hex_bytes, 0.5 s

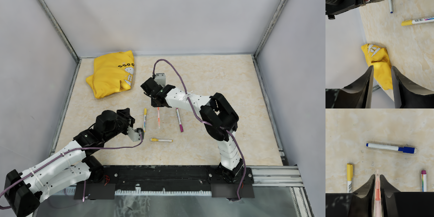R -68 861 538, -10 78 62, 99 8 5, 8. L -200 787 434, 52 50 69, -19 86 -48, 27. Camera 941, -4 86 50, 100 5 0

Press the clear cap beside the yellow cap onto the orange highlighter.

7727FE8B380D8037FBFFF8078038007FF808804AEE
